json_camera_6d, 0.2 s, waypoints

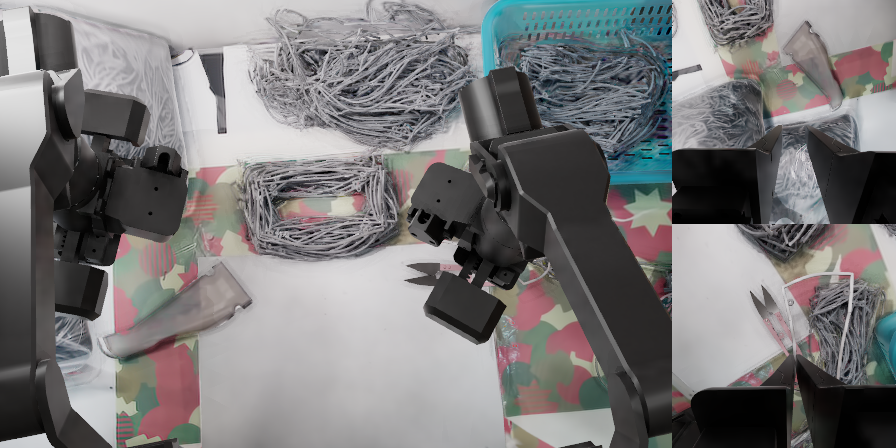R 148 31 836, 1 27 96, 50 -84 23, 0. L -204 2 777, 0 28 96, -17 95 -27, 21. Camera 883, 0 -25 -97
{"right": {"position": [0.148, 0.031, 0.836], "rotation": [-0.865, -0.482, 0.137, 0.501, -0.835, 0.227], "gripper": 0.000}, "left": {"position": [-0.204, 0.002, 0.777], "rotation": [0.985, 0.164, -0.045, -0.170, 0.947, -0.272], "gripper": 0.021}}

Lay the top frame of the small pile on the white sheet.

{"right": {"position": [0.108, 0.060, 0.829], "rotation": [-0.942, -0.321, 0.095, 0.335, -0.909, 0.247], "gripper": 0.000}, "left": {"position": [-0.204, 0.002, 0.777], "rotation": [0.985, 0.164, -0.045, -0.170, 0.947, -0.272], "gripper": 0.022}}
